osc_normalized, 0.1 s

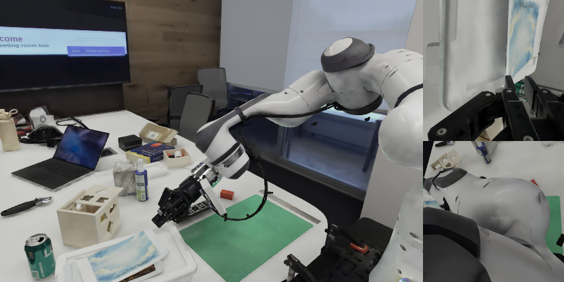R 565 248 163, 7 85 -53, 4 53 85, 18. Camera -35 570 662, 71 -62 -34, -65 -76 2

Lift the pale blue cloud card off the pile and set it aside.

[0.000, 0.000, 0.000, 0.000, 0.000, 0.000, 0.58]
